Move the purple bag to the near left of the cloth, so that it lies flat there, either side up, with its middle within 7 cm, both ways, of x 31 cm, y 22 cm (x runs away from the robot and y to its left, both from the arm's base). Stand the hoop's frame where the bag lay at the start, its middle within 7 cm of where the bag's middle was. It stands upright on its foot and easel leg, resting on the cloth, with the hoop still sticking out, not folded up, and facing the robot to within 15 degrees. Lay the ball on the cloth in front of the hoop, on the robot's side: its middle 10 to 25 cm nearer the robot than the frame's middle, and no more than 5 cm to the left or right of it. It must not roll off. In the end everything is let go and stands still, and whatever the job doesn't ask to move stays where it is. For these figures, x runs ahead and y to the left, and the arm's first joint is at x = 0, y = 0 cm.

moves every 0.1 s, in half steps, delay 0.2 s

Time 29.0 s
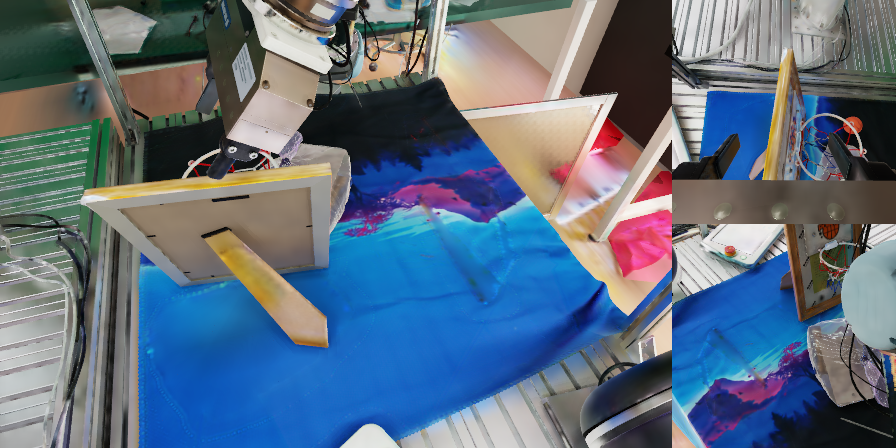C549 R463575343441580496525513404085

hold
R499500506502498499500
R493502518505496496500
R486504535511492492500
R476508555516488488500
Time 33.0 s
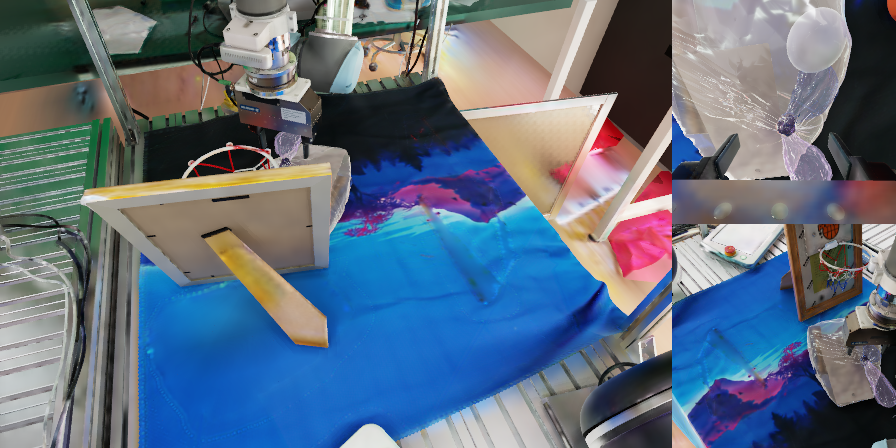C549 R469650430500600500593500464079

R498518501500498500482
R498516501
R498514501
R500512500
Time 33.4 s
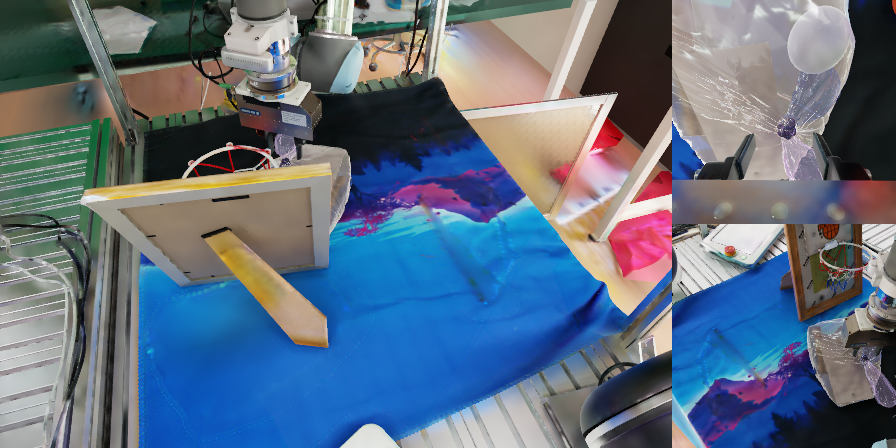C549 R469652430500600500593500464054

R500512500
R500512500
R498510501
R498510501
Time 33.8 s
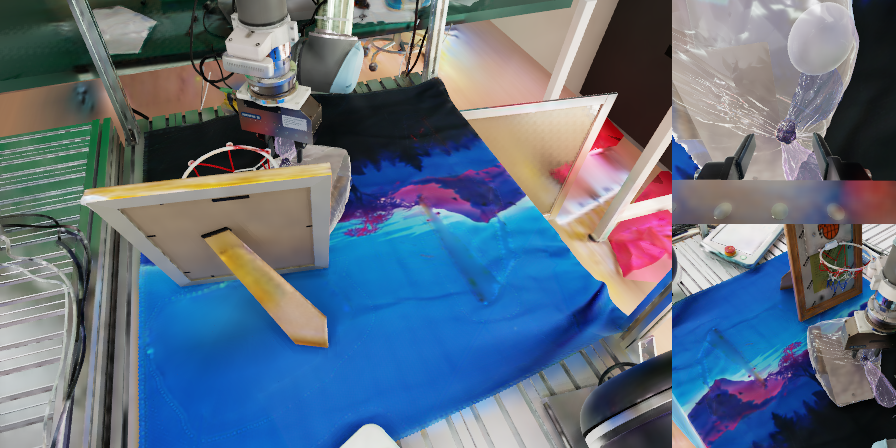C549 R469654430500600500593500464054

R498508501
R500508500
R500506500
R500506500
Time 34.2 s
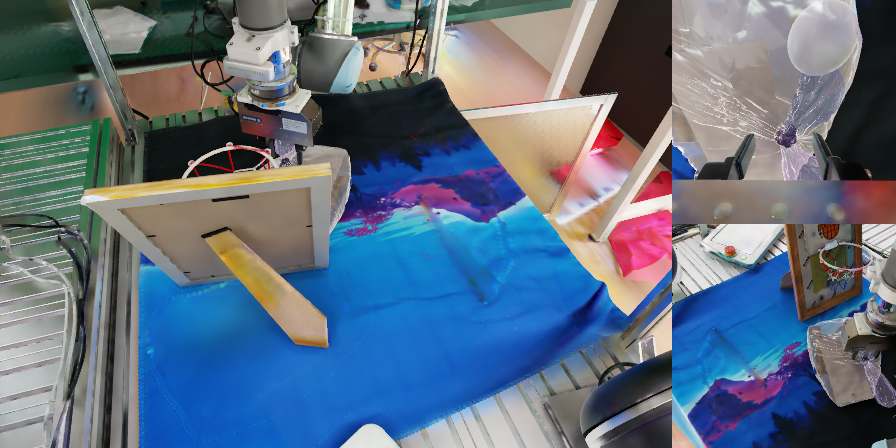C549 R469656431500600500593500464054

R500506503
R498506501
R500506500
R500506500
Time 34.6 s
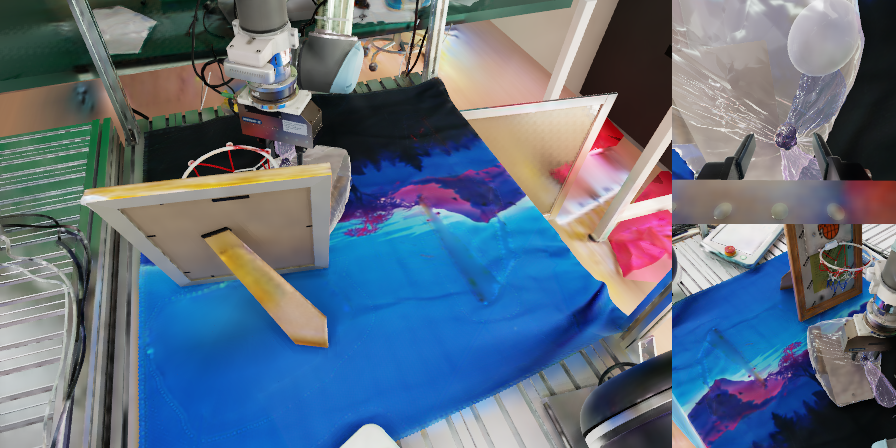C549 R469657431500600500593500464054

R500508500
R498506501
R500506500
R498506501
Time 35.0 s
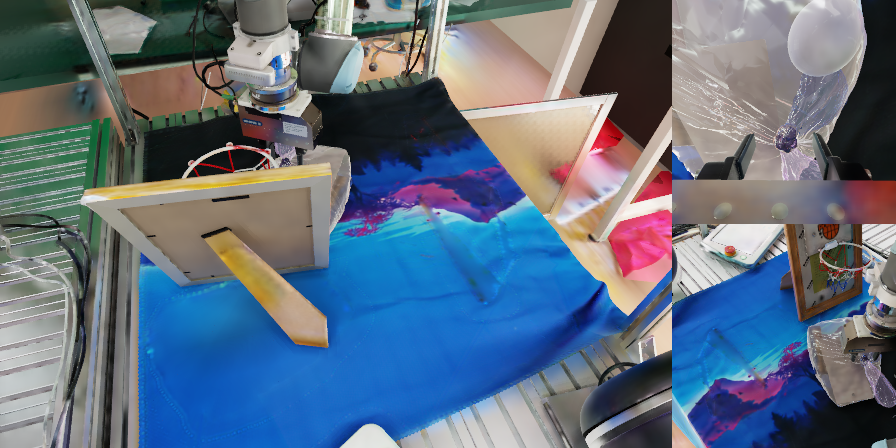C549 R469658430500600500593500464054

R500506500
hold
hold
hold
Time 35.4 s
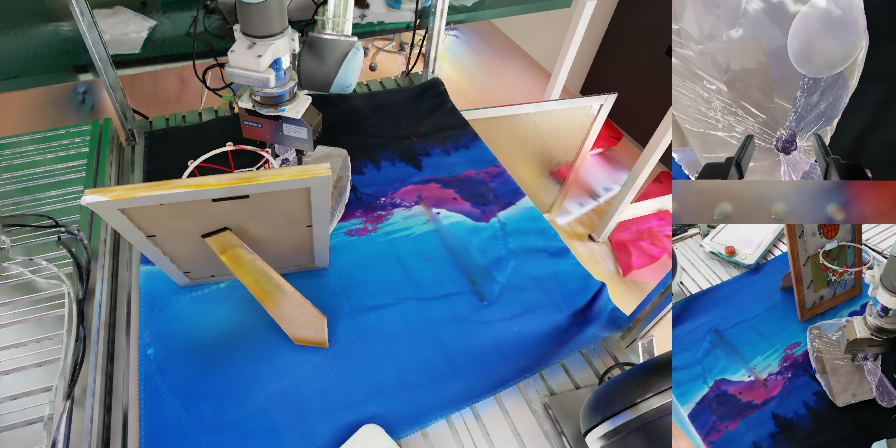C549 R469659431500600500593500464054

hold
R500500500501500502460
R500500500500500500460
R500498500500500500460
R499498498500500500477
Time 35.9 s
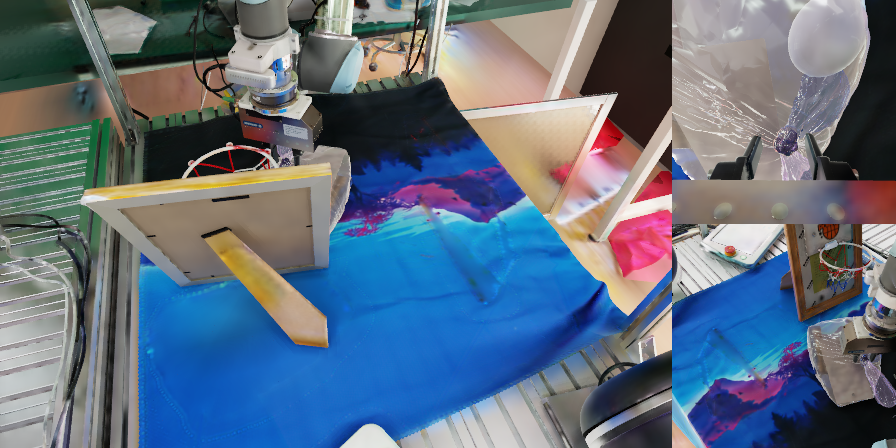C549 R469659431500600500593500464023

R500500500500500500478
R499500498500500500479
R500498500500500500479
R528468507500484500490
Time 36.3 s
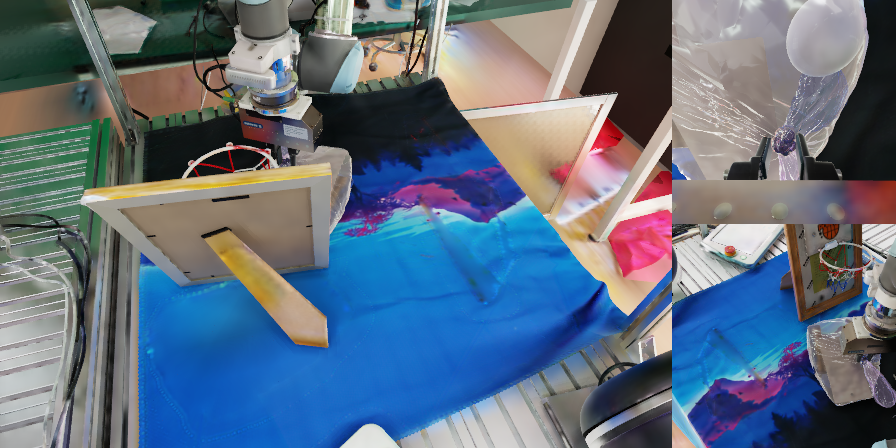C549 R469659430500600500593500464021

R554434512500470500490
R574410512500458500490
R574410512500460500490
R548444507500474500490
